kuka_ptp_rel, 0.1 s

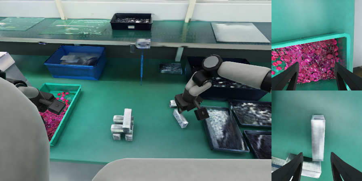R joints -48 43 -57 -91 -69 -67 -47, 448 -164 87, 0 -1 -100, -32 95 0, 42. L joints -67 83 -85 -93 -9 -12 -53, 371 427 147, -1 1 -100, -97 25 1, 56. Torso joints 608. Base. Camera 65 61 614, 70 1 -72, 1 -100 0

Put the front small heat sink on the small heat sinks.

R: PTP_REL {A1 1.47, A2 -0.74, A3 0.67, A4 0.63, A5 -2.56, A6 0.56, A7 1.01}
R: GRIP(43.1)
L: GRIP(56.5)
